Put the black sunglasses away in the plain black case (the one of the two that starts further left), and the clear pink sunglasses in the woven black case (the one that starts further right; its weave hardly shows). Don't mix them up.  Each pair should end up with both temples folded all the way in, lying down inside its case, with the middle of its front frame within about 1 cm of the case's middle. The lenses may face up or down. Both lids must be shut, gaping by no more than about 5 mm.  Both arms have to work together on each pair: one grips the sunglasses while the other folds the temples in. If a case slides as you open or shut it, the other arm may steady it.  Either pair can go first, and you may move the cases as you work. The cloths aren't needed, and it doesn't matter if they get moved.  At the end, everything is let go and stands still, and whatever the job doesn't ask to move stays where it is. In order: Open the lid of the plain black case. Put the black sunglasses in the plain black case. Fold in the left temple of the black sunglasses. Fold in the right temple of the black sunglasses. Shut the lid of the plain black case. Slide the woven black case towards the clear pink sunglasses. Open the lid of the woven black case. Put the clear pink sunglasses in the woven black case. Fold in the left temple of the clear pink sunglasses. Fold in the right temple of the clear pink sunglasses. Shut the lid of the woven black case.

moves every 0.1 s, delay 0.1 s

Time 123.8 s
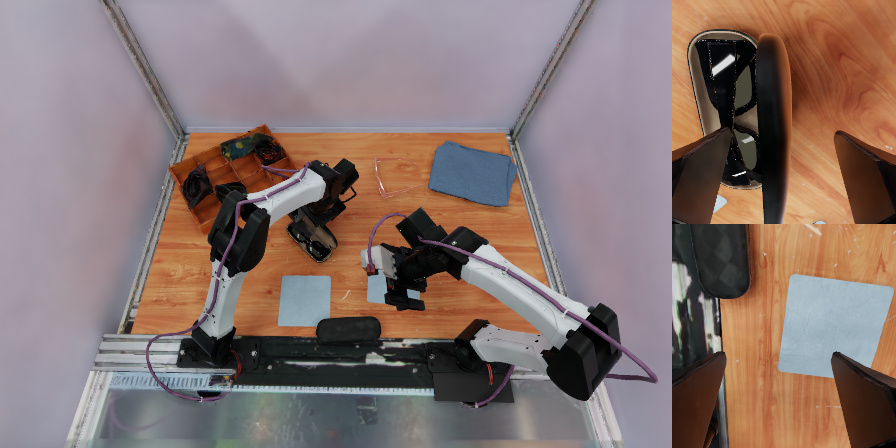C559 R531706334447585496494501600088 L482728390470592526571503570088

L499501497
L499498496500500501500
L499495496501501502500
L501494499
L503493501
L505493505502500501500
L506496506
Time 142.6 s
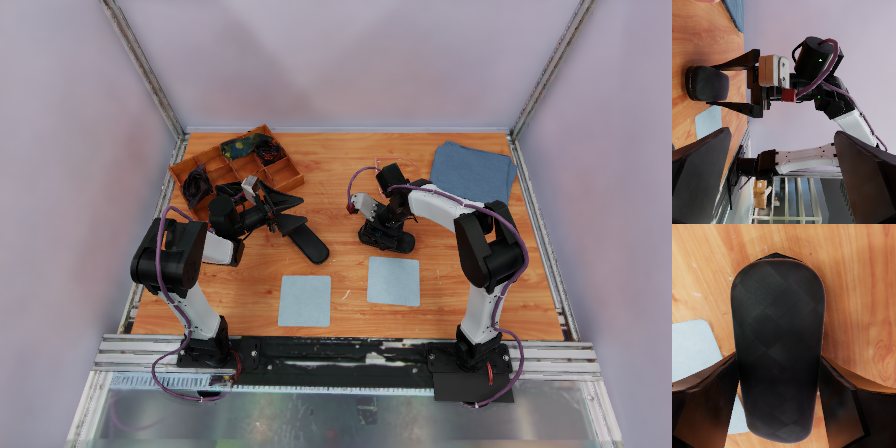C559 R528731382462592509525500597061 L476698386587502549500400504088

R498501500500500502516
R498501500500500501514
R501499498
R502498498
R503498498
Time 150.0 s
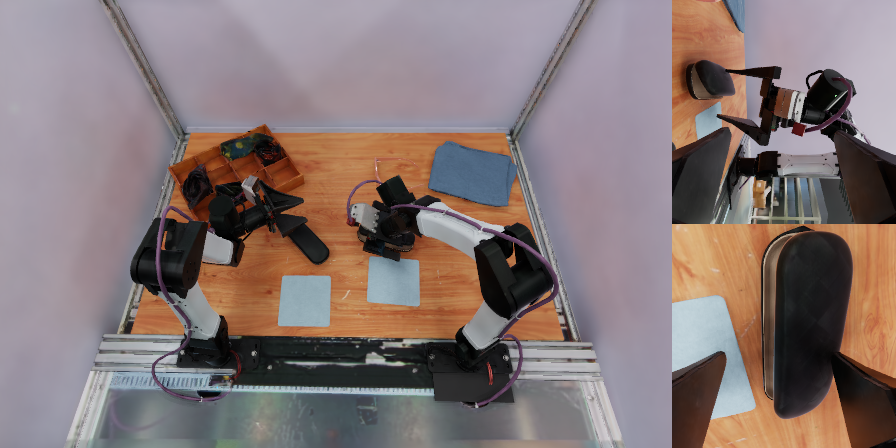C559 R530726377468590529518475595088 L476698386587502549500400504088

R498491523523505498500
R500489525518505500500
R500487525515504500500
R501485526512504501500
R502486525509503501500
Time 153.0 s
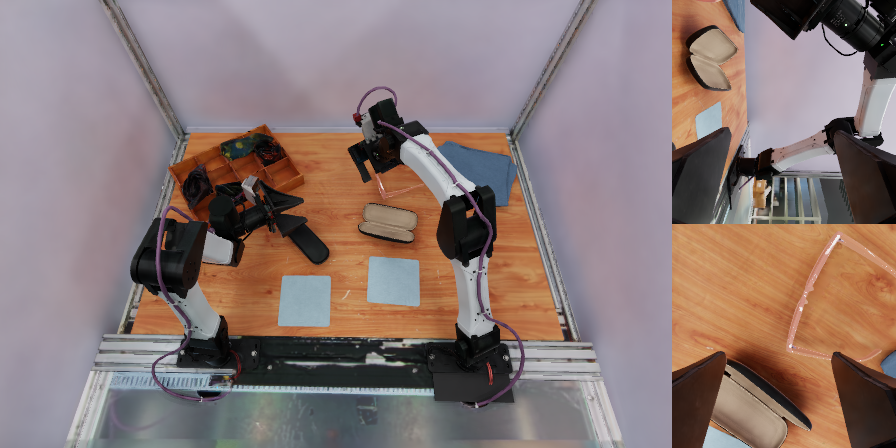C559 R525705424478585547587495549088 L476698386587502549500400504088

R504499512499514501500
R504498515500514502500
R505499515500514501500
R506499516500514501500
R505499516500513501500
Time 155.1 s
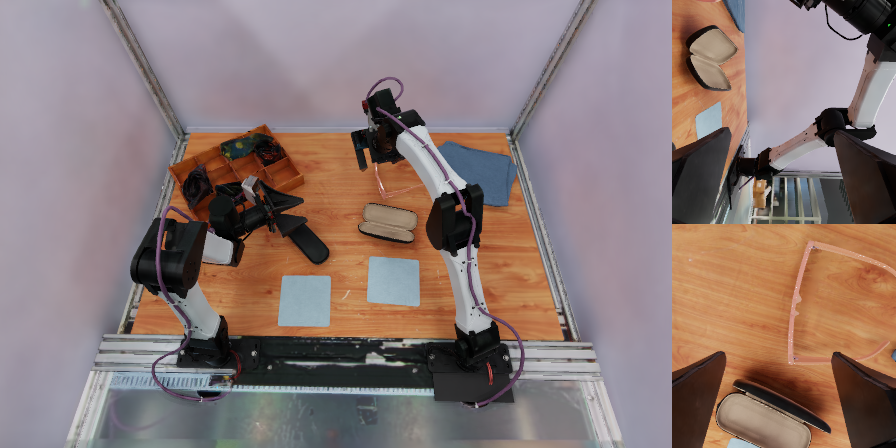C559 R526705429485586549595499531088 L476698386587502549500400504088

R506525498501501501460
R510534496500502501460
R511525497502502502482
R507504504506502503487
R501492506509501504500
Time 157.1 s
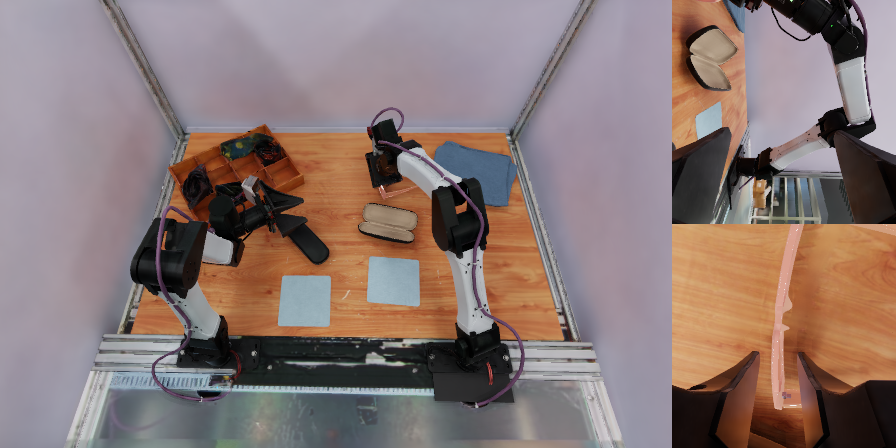C559 R530726429486586549596499528033 L476698386587502549500400504088

R498496499
R499502499
R499505498
R499505498
R499505498
R499505498
R499504499
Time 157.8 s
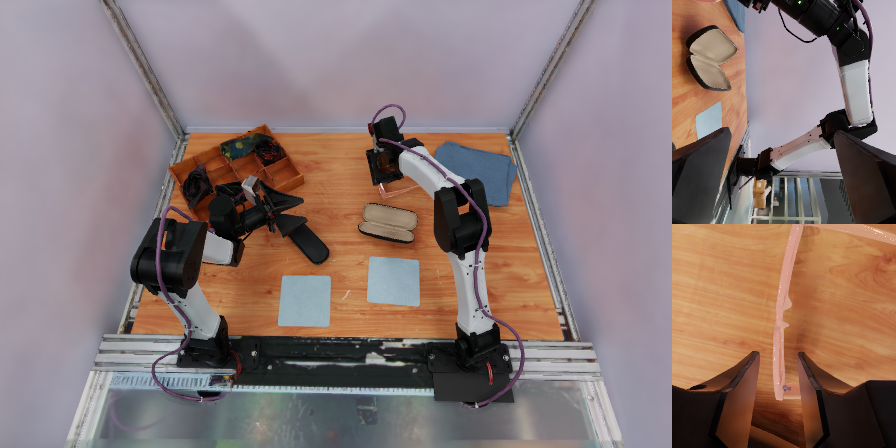C559 R530724429486585550596499528033 L476698386587502549500400504088

R500503500
R500503500
R500503500
R500503500
R500503500
R500503500
R500503500
R500503500
R500503500
R500502500
R500502500
R500502500499500500468 L500500500500500500460
R500502500499500500468 L500500501500500500460
R500502500499500500480 L500500500500500500460
R500502500 L500500500500500500460
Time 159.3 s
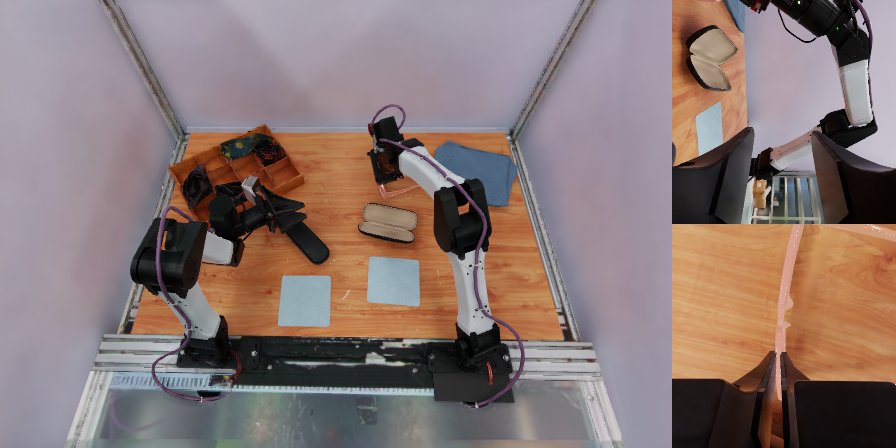C559 R530724429486585550596499528005 L476698386587502549500400504045

R500502499 L500500501500500500460
R500502499 L500500501500500500471
R501502498 L500500501500500500492
R501502498
R501502498
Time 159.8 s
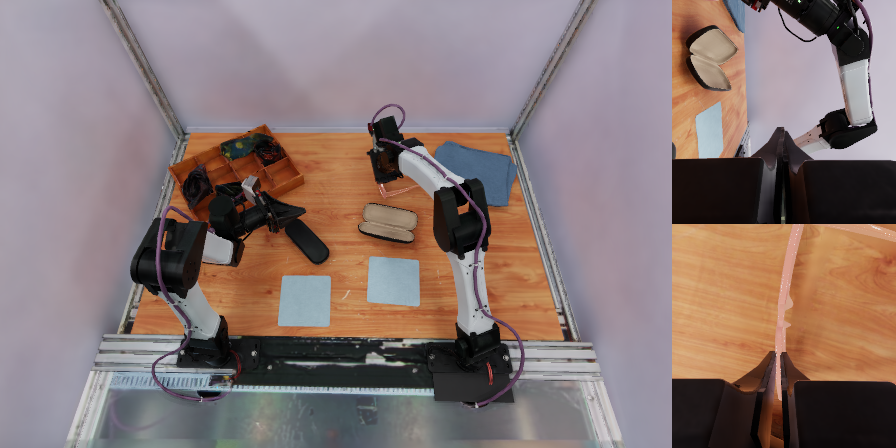C559 R530724429486585550596499528005 L476698386587502549500400504000

R500502498
R500502498
R500502498
R501502498
R501502498
R500487496499500502496
R499472494498500504496
R498458492498500506496
R498458495500500506496
R498450495502501511496
R499443493502501515496
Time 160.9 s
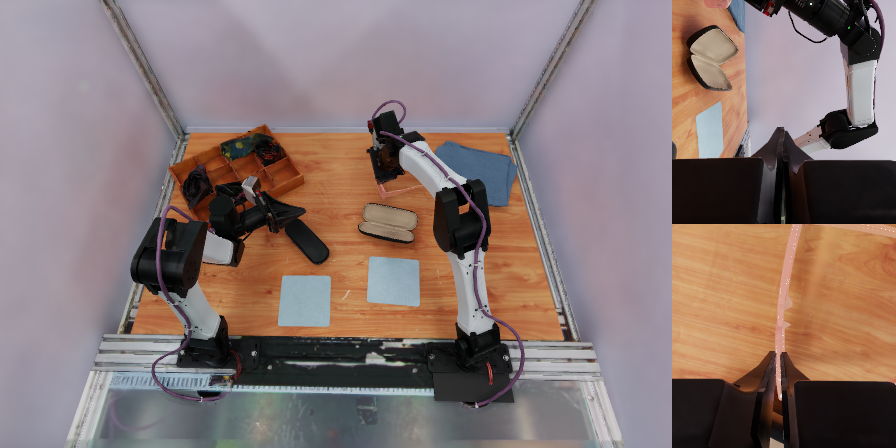C559 R528720426482588544596505529005 L476698386587502549500400504000

R499436493503502517496
R495426489503502522496
R492420488505501526496
R491431491506501521496
R491433489506500523496
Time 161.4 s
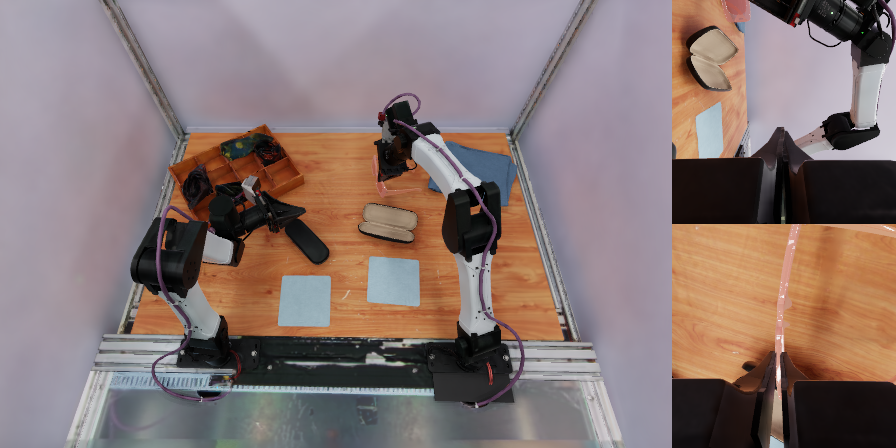C559 R528705421464584540593528525005 L476698386587502549500400504000

R490438485504500524496
R490441481502500527496
R490439479502500529496
R489438480503501531496
R487437482505500532496
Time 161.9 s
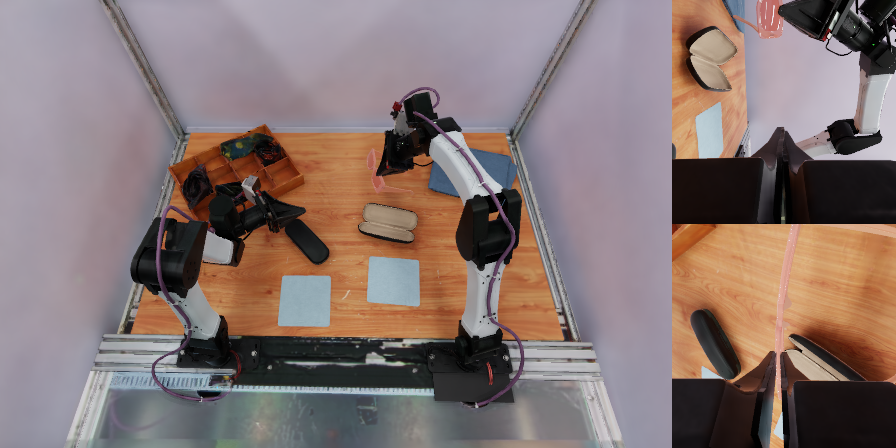C559 R527695414446576536584551519005 L476698386587502549500400504000

R486437483506500532496
R486437483507500532496
R486437483507500532496
R487437483507499532496
R487438483508499533496
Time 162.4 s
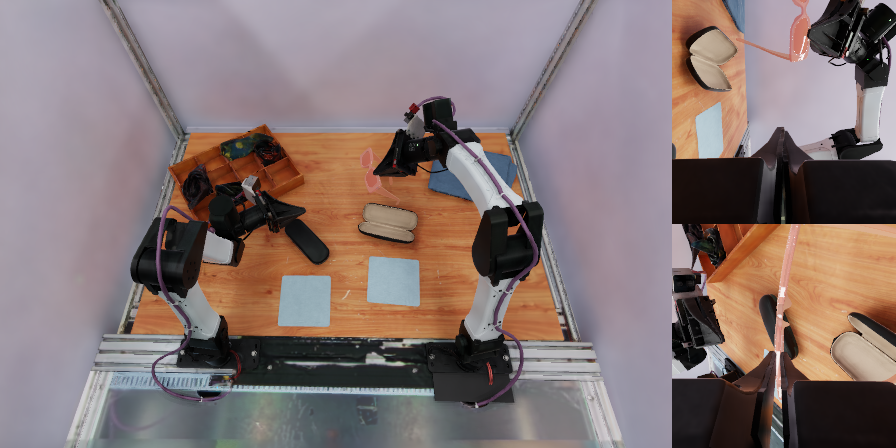C559 R523684406425556535563577511005 L476698386587502549500400504000

R488441482508499533496
R489445481508499532496
R490445481509499532496
R492449483510499530496 L515502500
R494455484511499528496 L529503500
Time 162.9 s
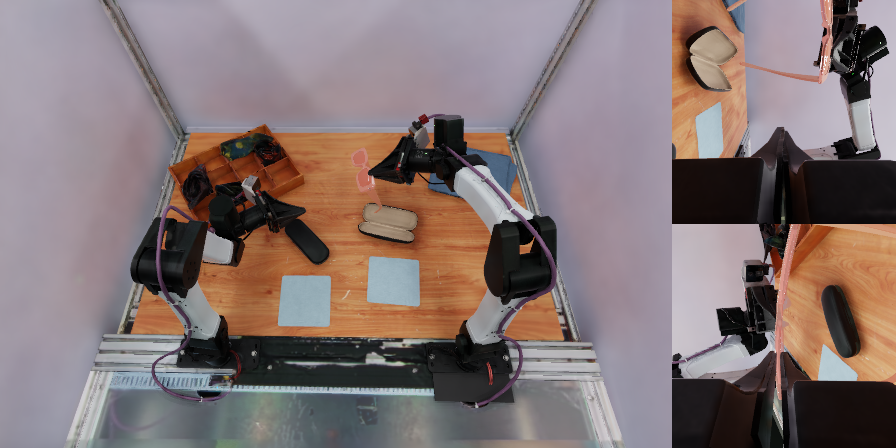C559 R520678399412531536534594503005 L476698386587502550500400504000

R496459486512500525496 L538504501
R498461490513500518496 L530502500
R499470491514500513496 L522500503
R500476492515499510496 L516499505502497500500
R500486491514499508497 L518498504502498500500
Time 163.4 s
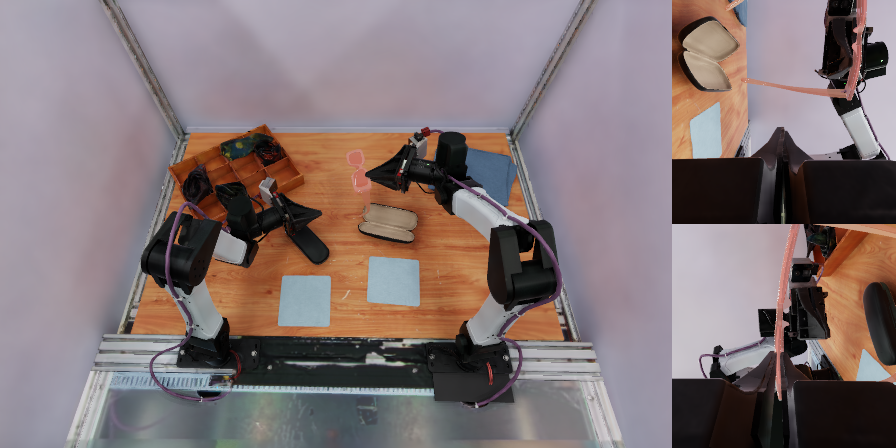C559 R518677397408514537516599501005 L487700387587504549501400506000

R500490491513499507497 L519498501
R500491493513499505497 L516499500
R500492494512499505497 L513500501
R500495495510499504496 L511500501
R500497495509500503497 L511499500
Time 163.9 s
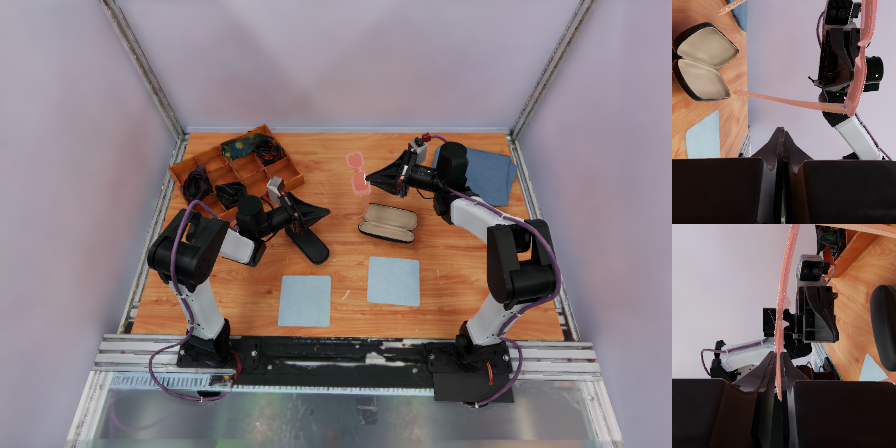C559 R518679396408508537510599504005 L493701387587504549501400506000

R500497495509500503497 L511498500
R500497495509500503497 L511498499
R500494497509500503497 L509498499
R500492497509500502497 L506498499
R500489497509500502497 L504498499
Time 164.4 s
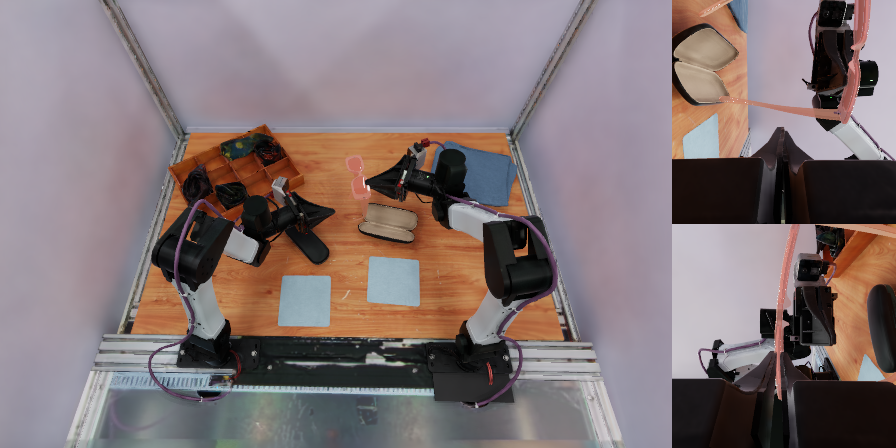C559 R518682396408506538509600504005 L495701387587504550501400506000

R501488496509500501497 L503498498
R501489496508500501497 L503497498
R501490496508500501497 L503497498
R500490496508500501497 L503497498
R501490497507500501497 L502497498
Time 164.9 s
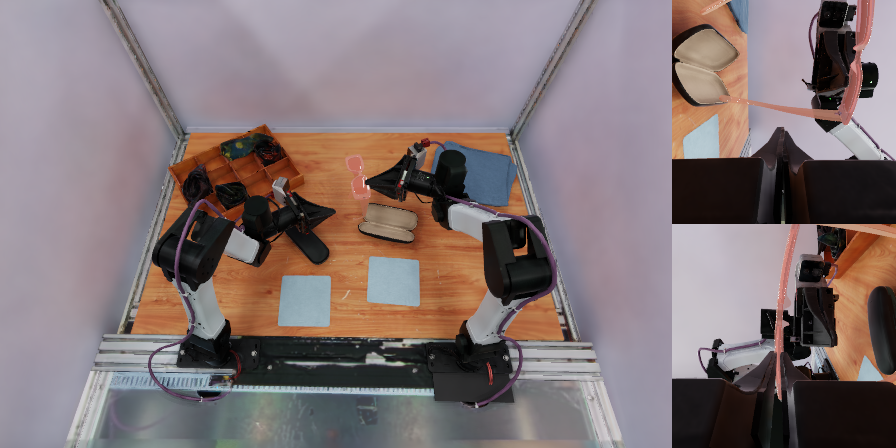C559 R518682395408505538508599506005 L496701387587504550502400506000

R501489498506500501497 L501497499
R501491498504500501497 L500498500
R500493498
R500496498
hold
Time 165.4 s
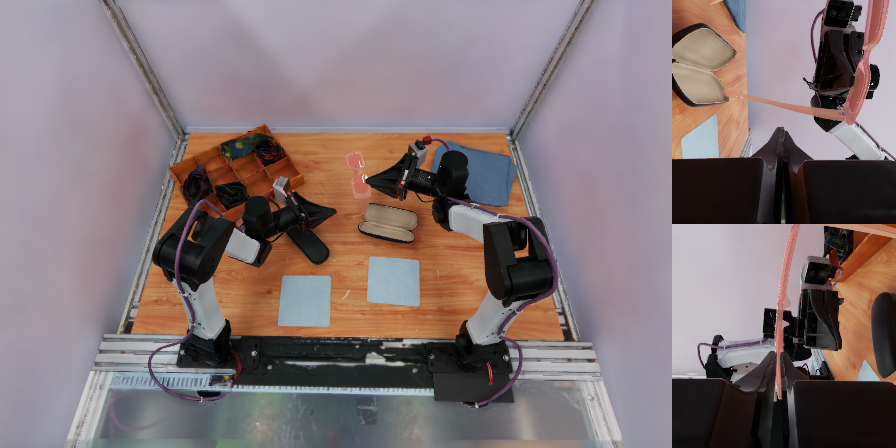C559 R518679395407502538507599513005 L496701387587503549501400504000

hold
R500502500
hold
hold
hold
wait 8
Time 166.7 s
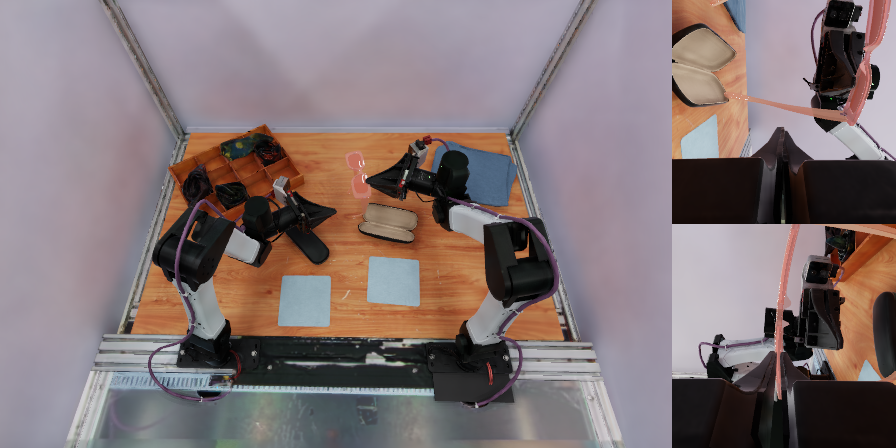C559 R518679394407502538507599512005 L496701387587503549501400504000

hold
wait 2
L512497491
L523495481
L523495481
L527493482
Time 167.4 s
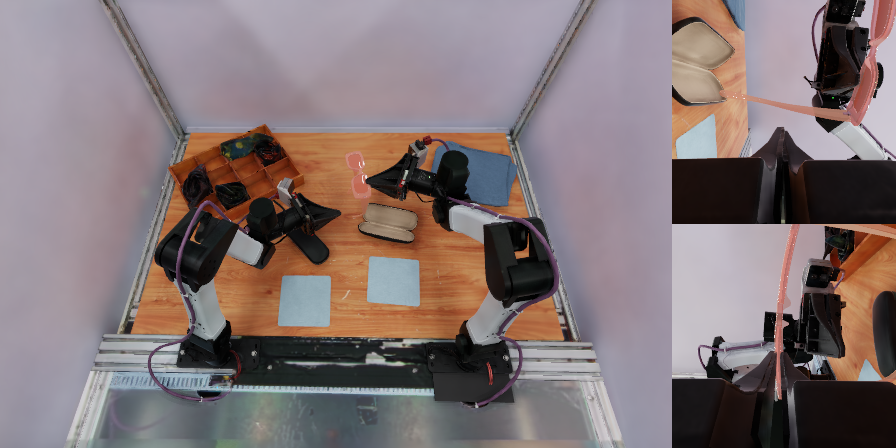C559 R518679394407502538507599511005 L503700383588503547501400503000

L527494487500496499500
L520496492499496500500
L528497496499497500500
L531496505499496500500
L526496510499496500500
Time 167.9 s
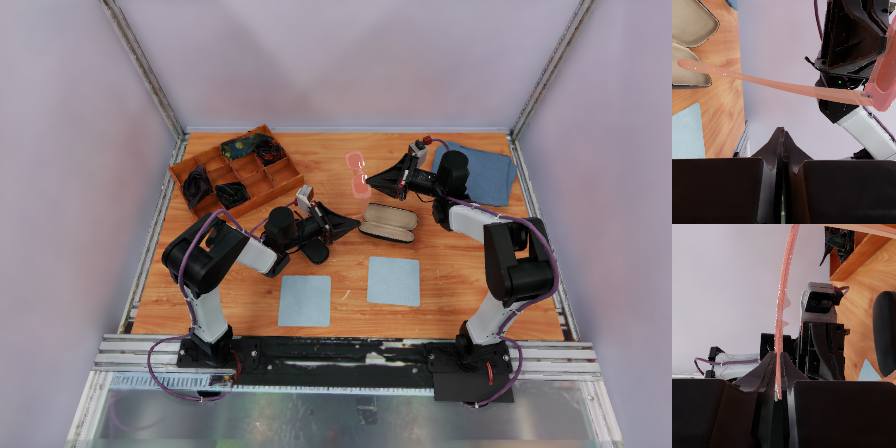C559 R518679394407502538507599511005 L513698379588501547500400502000

L515505517498497501500
L500513525496497502500
L492511537496497502500
L490505543497498501500
L490492541
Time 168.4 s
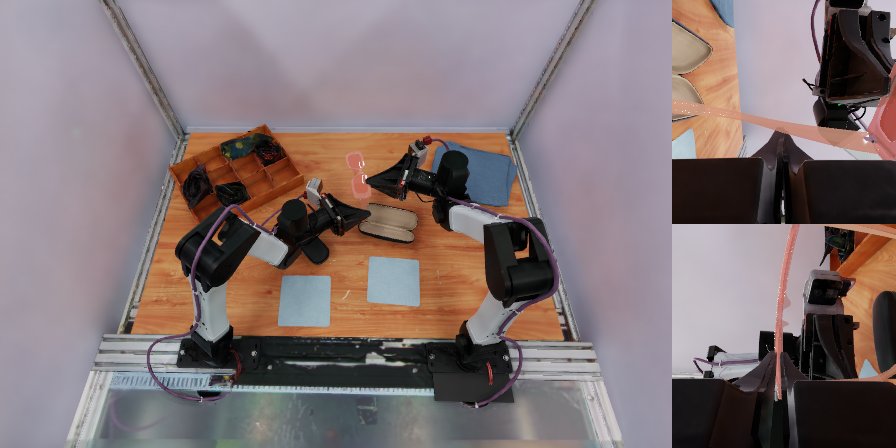C559 R518679394407502538507599511005 L517699388586501551500400501000

L493485535
L495479525497503501500
L496476519496503502500
L496477511495503502500
L496474506496502502500
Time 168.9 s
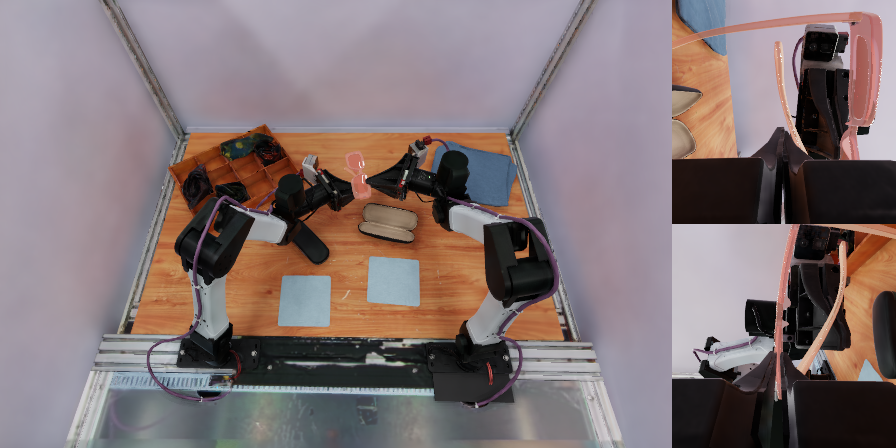C559 R518679394407502538507599511005 L516692400586501551500400502000

L496476501498502501500
L496480499
L496487498
L495491498
L490502498
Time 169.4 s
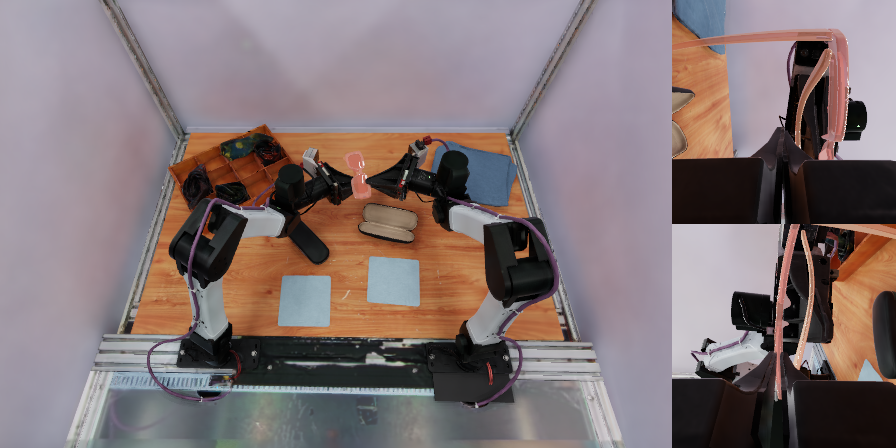C559 R518679394407502538507599511005 L516689401586504550502400504000

L485514498
L475517505
L466521510
L464522513
L469525520
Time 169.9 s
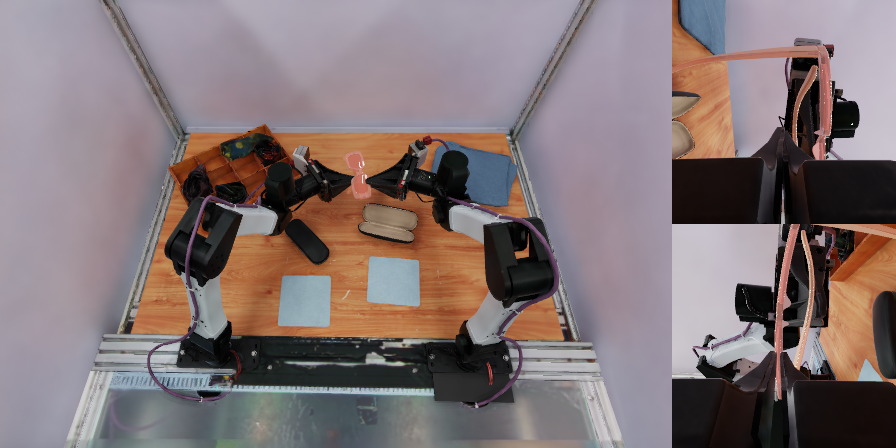C559 R518679394407502538507599511005 L506688406586501552500400501000

L478527524497503501500
L485525526497504500500
L495518533499503500500
L502514537
L508514534
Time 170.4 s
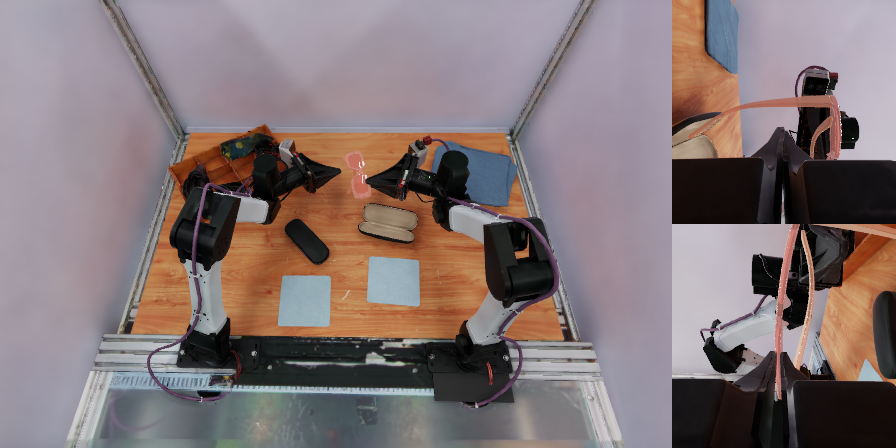C559 R518679394407502538507599511005 L499693418586501551500400501000

L521517527497502500500
L530520519495501501500
L536520514495501501500
L531521495495501501500
L522522478495500501500
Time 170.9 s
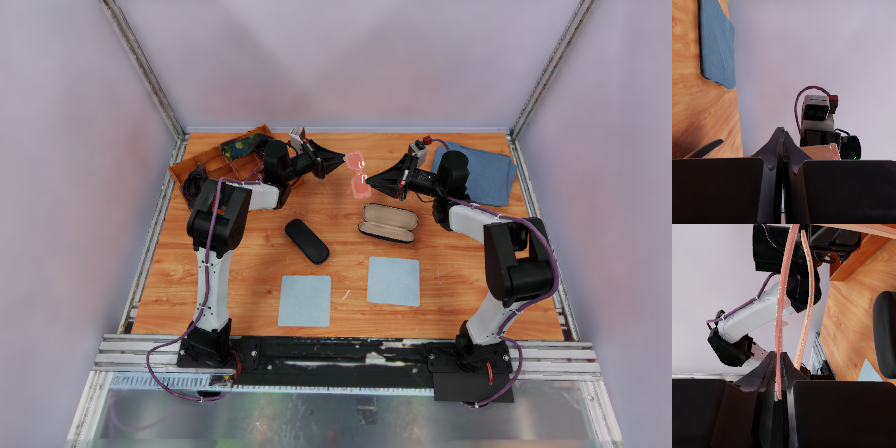C559 R518679394407502538507599511005 L509695425588499548499400500000

L512520466495498501500
L507514460496497501500
L506490459
L508468461504498498500
L506456468506498497500
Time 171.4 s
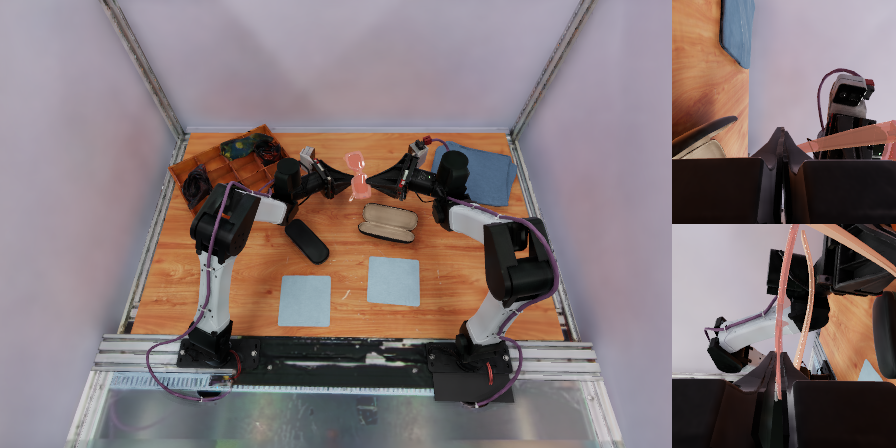C559 R518679394407502538507599511005 L512701412587506548503400508000

L504457474504498497500
L502468482
L501481487498498500500
L501497491495498502500
L502498492497499501500
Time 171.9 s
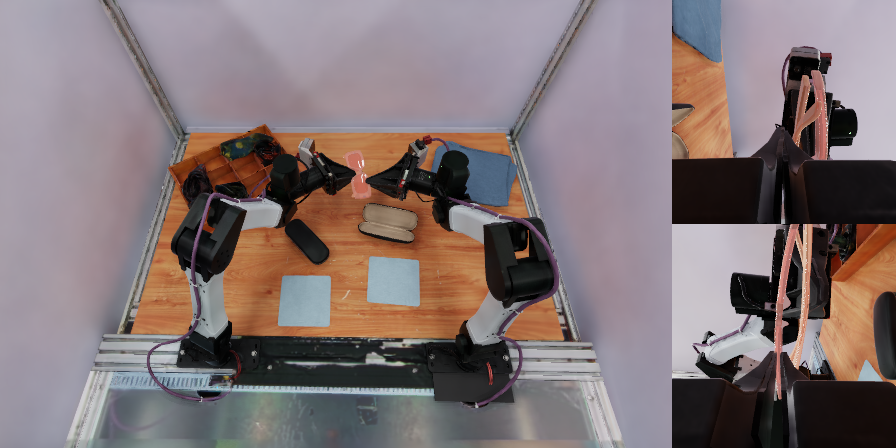C559 R518678394407501537507599512005 L513687407587503550501400503000

L502498492
L502498493
L497510492
L492523491
L482527489
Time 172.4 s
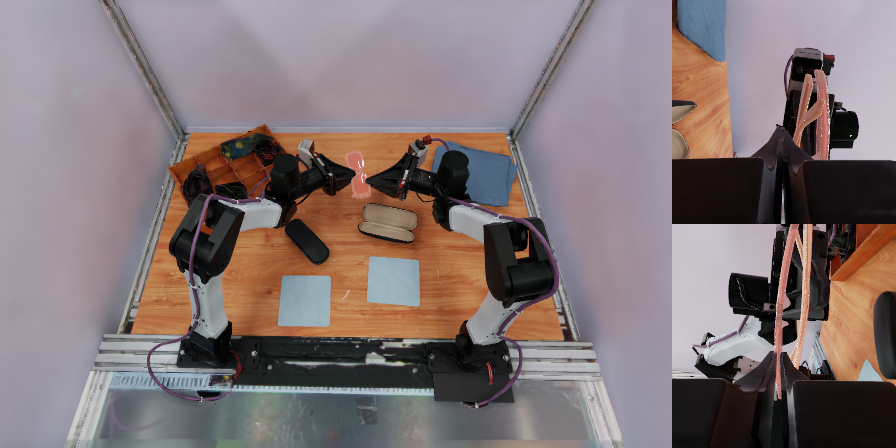C559 R518679394407502537507599511005 L512688406587504550502400504000

L476526489
L474522490
L479515495
L483511494
L487509492
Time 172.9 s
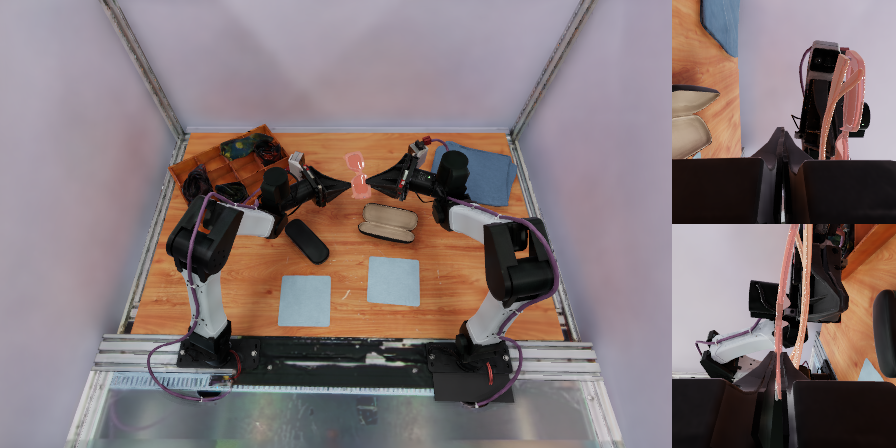C559 R518679394407502537507599511005 L505694404586503551502400504000

L486512491
L486512493
L487510494
L488509494
L489509493
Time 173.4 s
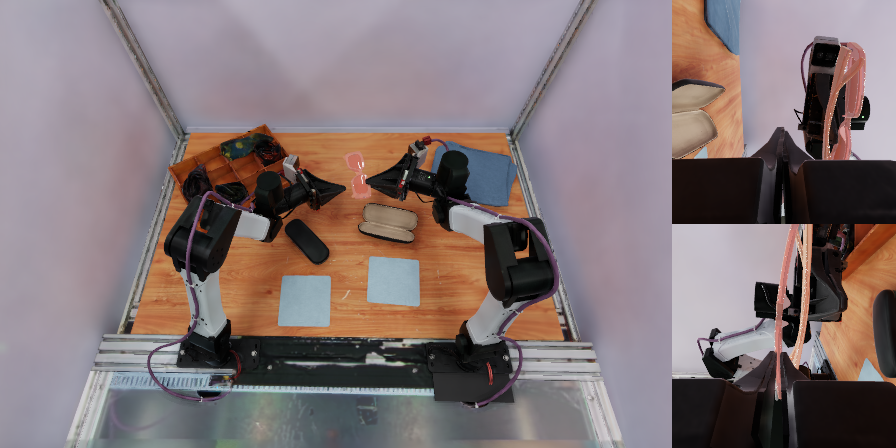C559 R518679394407502537507599511005 L501696402586503550501400503000

L489510494
L491509494
L493507495
L495507496
L496506496
